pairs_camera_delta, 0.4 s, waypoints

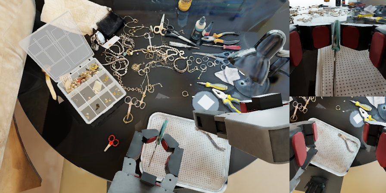R 203 42 524, -9 0 100, 98 -17 9, 106. L 58 120 675, 32 -73 61, 93 38 -4, 2. Camera 753, 3 -30 -95

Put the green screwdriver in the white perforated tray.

L: position x=+2 y=+10 z=-3 rotation rx=+0.0 ry=-0.1 rz=+0.1 grip=-2
